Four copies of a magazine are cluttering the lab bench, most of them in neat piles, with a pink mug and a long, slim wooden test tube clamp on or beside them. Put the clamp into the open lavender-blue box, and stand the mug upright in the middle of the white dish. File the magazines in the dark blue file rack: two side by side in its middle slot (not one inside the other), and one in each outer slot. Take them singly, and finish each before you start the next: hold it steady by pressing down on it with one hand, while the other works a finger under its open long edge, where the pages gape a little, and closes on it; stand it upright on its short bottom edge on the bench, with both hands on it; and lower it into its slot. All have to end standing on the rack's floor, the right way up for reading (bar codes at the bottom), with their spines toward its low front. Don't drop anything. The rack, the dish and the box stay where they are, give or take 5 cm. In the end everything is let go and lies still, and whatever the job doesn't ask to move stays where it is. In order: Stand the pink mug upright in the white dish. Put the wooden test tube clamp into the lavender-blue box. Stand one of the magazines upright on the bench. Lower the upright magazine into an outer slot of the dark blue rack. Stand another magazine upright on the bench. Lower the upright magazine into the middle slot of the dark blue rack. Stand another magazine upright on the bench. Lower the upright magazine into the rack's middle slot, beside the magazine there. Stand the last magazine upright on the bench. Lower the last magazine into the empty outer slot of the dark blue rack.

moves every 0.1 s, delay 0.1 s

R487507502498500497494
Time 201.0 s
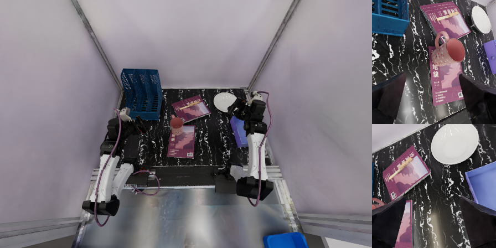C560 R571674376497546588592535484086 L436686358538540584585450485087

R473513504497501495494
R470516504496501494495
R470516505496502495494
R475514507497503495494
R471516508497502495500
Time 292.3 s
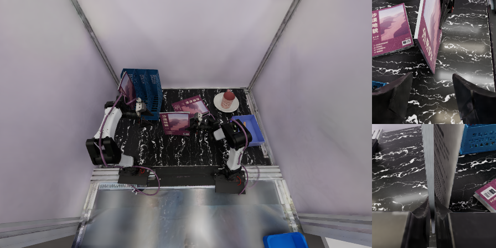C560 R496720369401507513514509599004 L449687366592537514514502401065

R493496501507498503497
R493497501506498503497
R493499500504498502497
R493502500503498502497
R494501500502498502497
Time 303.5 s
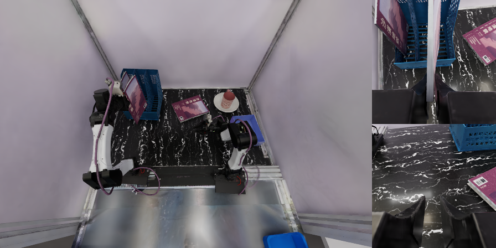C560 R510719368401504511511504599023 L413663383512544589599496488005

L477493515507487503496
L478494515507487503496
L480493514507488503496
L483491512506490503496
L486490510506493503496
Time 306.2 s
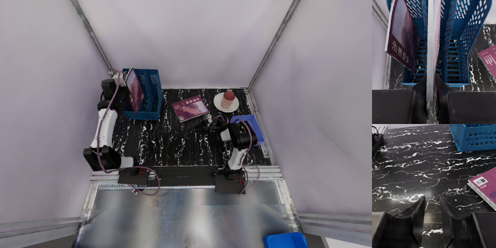C560 R510719368401504511511504599023 L407668406502542591600499498005

L499489547508499499496
L500494547508499498496
L501494539508499498496
L500503528509500498496
L500512517509500499496
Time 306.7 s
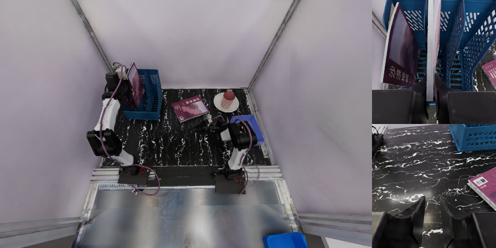C560 R510719368401504511511504599023 L405672422502541591600498499005

L500508509509500499496
L499521505507500498496
L498525504506500498496
L499522504506500498496
L500522502505500498496
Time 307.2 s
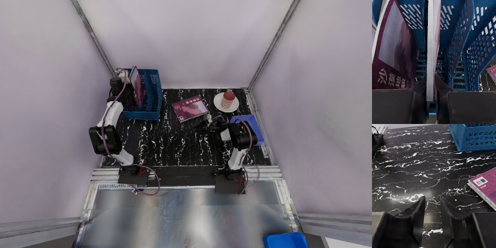C560 R510719368401504511511504599023 L405682425502539592600498499005

L499517504506500498496
L498516504506500498496
L499512504505500498496
L500510503503500498496
L501508502503501498496
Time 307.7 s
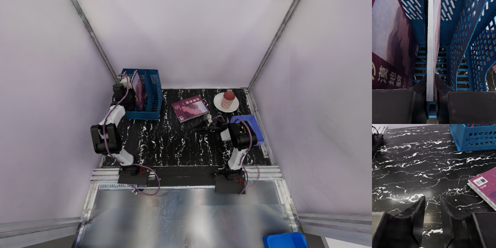C560 R510719368401504511511504599023 L405692425502538592600498499005

L501508501503501498496
L501511500
L501512499501500498496
L501511500
L501510500
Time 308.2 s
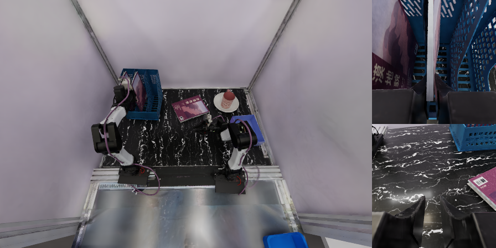C560 R510719368401504511511504599023 L405695424502538593600497499005

L501508500501500498496
L501506500
L501505500
L501505499
L501505499
L501505499
L501505499
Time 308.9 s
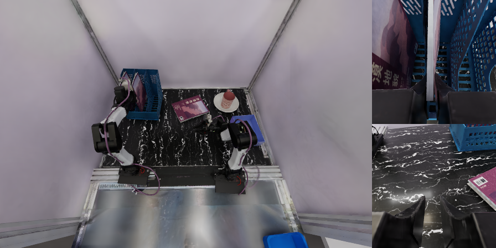C560 R510719368401504511511504599023 L405696425502538593600497499005

L501505499
L502504499
L502505499
L503504499
L502504499
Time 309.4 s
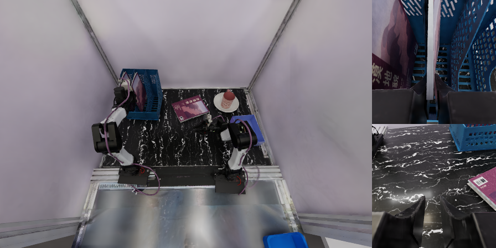C560 R510719368401504511511504599023 L404696425502536593600496499005

L502504499
L501504499
L500504499
L500504499
L500504499
L501504499
R499501501493504501500 L501504499498500500517
R498502501486508502500 L500504499498500500517
R497503502480512503500 L500502484498500500515
R497506501476514504500 L499500468497500501500
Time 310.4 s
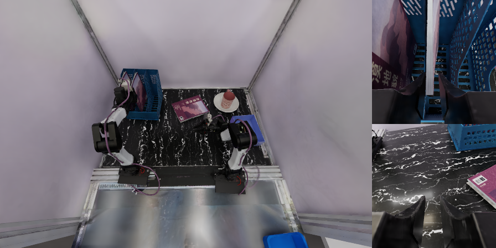C560 R510719368401504515515510598023 L405697425503536593600495499021

R497505500480511503500 L498497467
R497504501480511504500 L498485461
R497504502479512504500 L496478460501500502500
R497503501482510503500 L496487463
R497503501483510503500 L506483467498503503500
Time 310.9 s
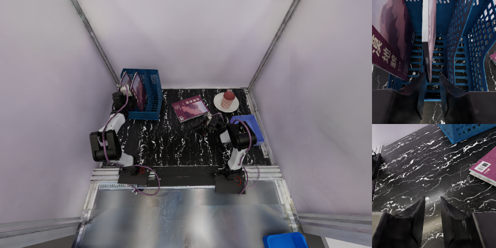C560 R509721368404506528528536589023 L405695411504537593600494498021

R497502502483510503500 L517478473498506504500
R498503501482510503500 L523477473497508505500
R497502501482511504505 L533481481497511505494
R497501502482511504505 L541485491498514506494
R497500502482511504500 L543489500498514506495
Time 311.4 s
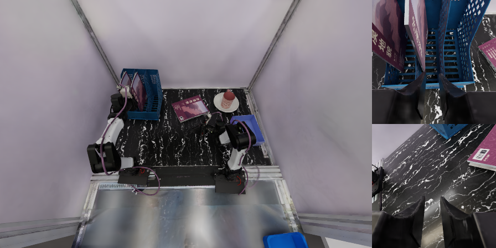C560 R508722369407510536536551578026 L412690405510539592599494491018

R497499503483511505500 L543496507498514506500
R497498503483511505500 L540502512499513506500
R496497503484511505500 L539506515499513506500
R496497504484511505500 L539508517500513506500
R495496505485512505500 L539503520503513506500
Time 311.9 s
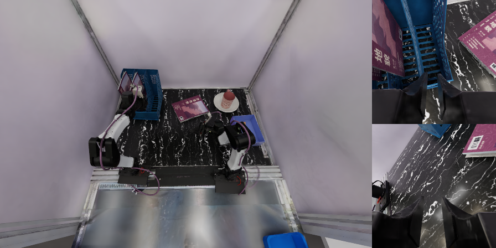C560 R506724370412515544542567561028 L430695407525545586596496474016

R496497505485512505500 L539499522504513505500
R497496504489509504500 L527492518506510504500
R497495505490509505500 L527492519506510504495
R497495506489510505500 L529495520506510504495
R495494507488511506500 L536499523505512504500
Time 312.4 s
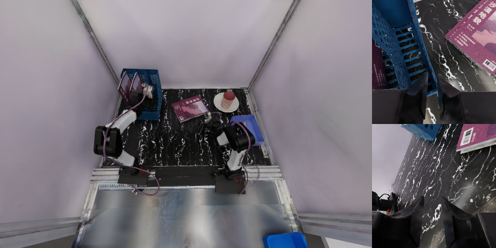C560 R505725371417520552545578544028 L442702413535549580592497461013

R494494508487512506500 L541505523503514504500
R493493511488513507500 L540507523503514505500
R493491513488513507500 L539505523504513504500
R492489516489514508505 L540504523504513504500
R492489519489514508505 L540504523504514504500
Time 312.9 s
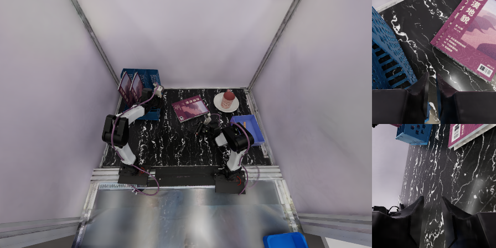C560 R503727372423526558546586522028 L456711420546552572585497448011

R491487521490514509500 L540504524504514504500
R490487522491514509500 L540507522503514504500
R490489521490514509500 L540510520502514504500
R489492520489514508500 L540512518501514504500
R490495520488515508500 L539514516500514505500
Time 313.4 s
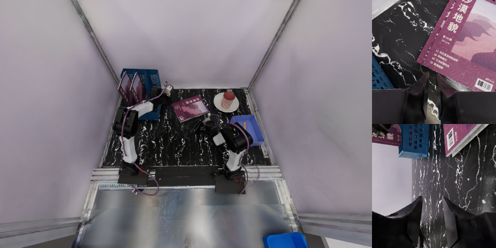C560 R499726376430529565541591503032 L471719429555553564577499436011

R490497520488515508500 L539515515499515505500
R491498520488515508500 L538516514498515505500
R491499520488515508500 L538514515499514505490
R490498520488515507500 L538514516499513504490
R490498520488514507500 L538513517500512504495
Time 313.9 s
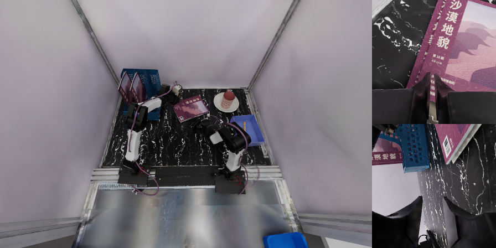C560 R496726381438535570533593483032 L485727437562556555566499425003

R493498516492511506500 L528507510500510503500
R493509516492508503500 L516502502500507503500
R492518516493506501500 L506497495500505503500
R489522516493505500500 L503491497501503503500
R489517515495504500500 L503489498502503502500
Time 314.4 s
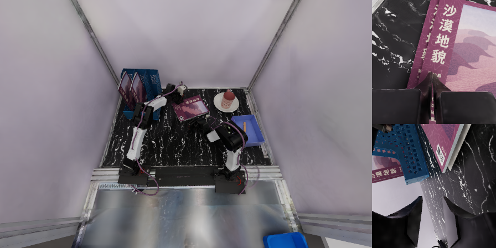C560 R493730385444541572527591468032 L492733441566557549561499421000

R490510514498503500500 L503489498502503502500
R491503516 L503490499502502502500
R491500516 L503491499
R492500514 L502492499
R493499513501501501500 L501494500
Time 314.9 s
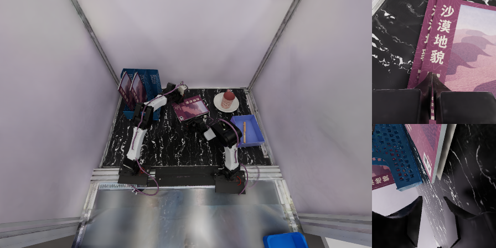C560 R491736388446546571527589463032 L493731441566558548559500419000

R493499513 L499495501
R492498514 L499495502
R493498512 L499494502
R495497510 L499494502
R497496508 L499495502
